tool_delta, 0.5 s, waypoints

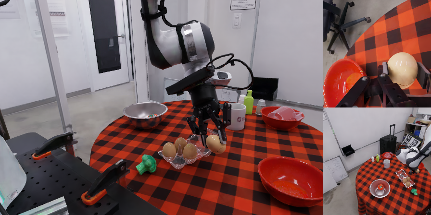R 135 297 497, 12 74 -66, -75 51 43, 45. Camera 416, -1 36 93, 100 3 0

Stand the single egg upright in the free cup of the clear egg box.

R522594468483531434460
